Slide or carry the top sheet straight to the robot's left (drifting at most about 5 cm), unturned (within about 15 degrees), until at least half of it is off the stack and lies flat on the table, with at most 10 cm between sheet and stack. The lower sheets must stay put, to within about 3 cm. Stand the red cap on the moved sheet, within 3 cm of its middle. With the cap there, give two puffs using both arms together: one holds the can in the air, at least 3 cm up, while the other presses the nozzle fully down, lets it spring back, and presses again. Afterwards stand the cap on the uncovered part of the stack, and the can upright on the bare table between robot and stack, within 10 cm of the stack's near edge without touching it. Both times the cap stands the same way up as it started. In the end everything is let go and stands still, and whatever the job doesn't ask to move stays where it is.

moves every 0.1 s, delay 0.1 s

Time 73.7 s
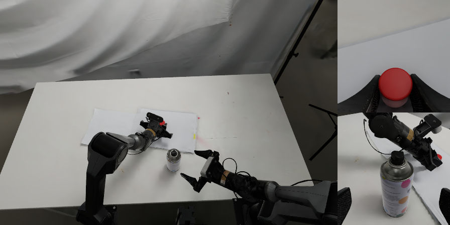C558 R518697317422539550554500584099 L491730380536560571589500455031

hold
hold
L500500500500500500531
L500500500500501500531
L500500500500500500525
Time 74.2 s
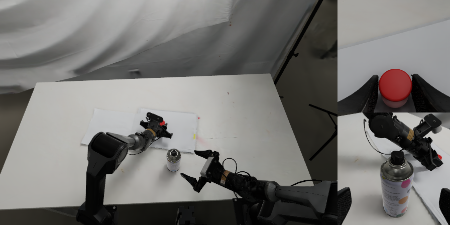C558 R518697317422539550554500584099 L491730380536560571589500455046

L500500500500500500506
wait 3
L499495497
L497490495
L494476488
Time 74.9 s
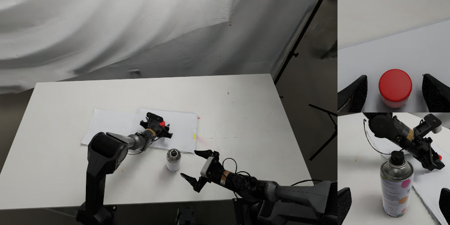C558 R518697317422539550554500584099 L491729380536560572589500455061

L490464481
L488458477
L487458475
L489469480
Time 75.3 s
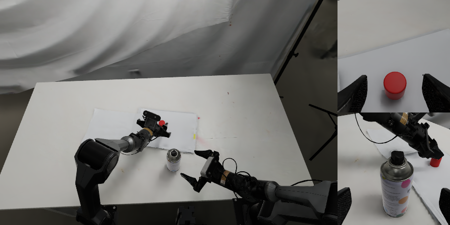C558 R518697317422539550554500584099 L489717375536558573589500455061

L491479484
L494491490
L496498493
L497501496
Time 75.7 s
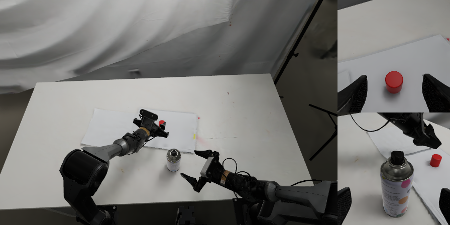C558 R518697317422539550554500584099 L487709371537558572589500455061

L497502496
L497501497
L497501497
L498501497
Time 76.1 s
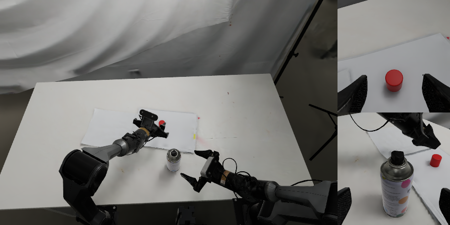C558 R518697317422539550554500584099 L487709371536559572589500455061

hold
hold
hold
hold
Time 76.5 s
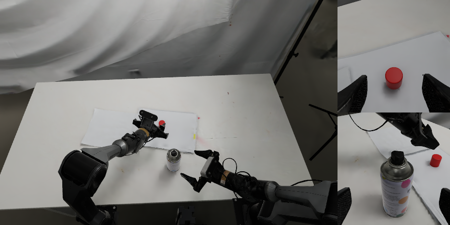C558 R518697317422539550554500584099 L486710370536560572589500455061

hold
hold
hold
hold
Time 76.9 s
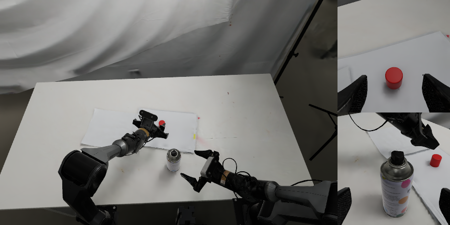C558 R518697317422539550554500584099 L486710370536560572589500455061

hold
hold
hold
hold
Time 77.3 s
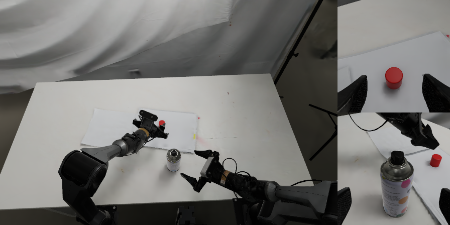C558 R518697317422539550554500584099 L486710370536560572589500455061

hold
hold
hold
hold
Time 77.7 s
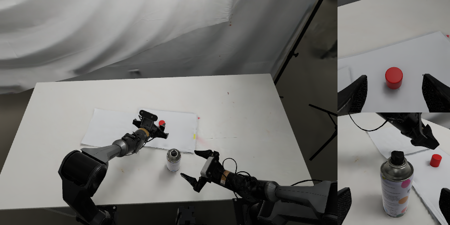C558 R518697317422539550554500584099 L486710370536560572589500455061

done
